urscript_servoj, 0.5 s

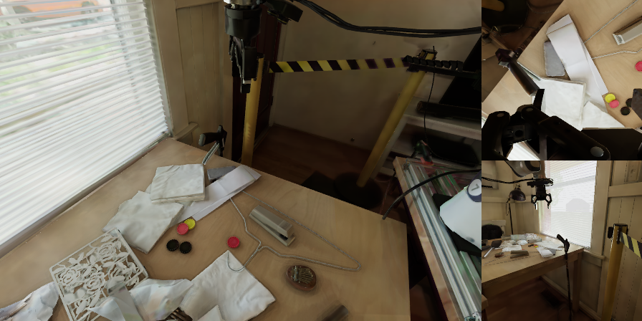R joints 1 11 -6 -109 -3 121 -32, 608 -61 354, 1 -6 -100, -49 87 -6, 88. Camera 471 481 580, 18 -75 -64, -97 -26 4
servoj([0.0193, 0.1949, -0.1059, -1.8938, -0.0546, 2.1141, -0.5498])
rq_move(0)

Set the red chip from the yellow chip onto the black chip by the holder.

servoj([0.1047, 0.6896, -0.0301, -1.5729, -0.0496, 2.2922, -0.7868])
